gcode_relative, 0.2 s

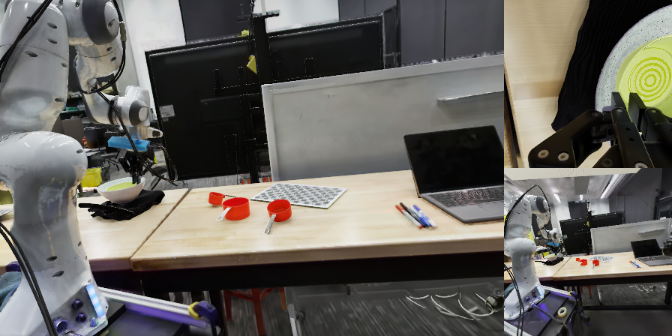R 535 262 110, -5 22 -97, -26 94 23, 13. Camera -373 -599 386, 90 38 -23, 36 -93 -12

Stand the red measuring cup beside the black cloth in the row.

G91 G1 X-19.6 Y14.4 Z8.7 A-0.7 B-0.4 C2.7 S17.1
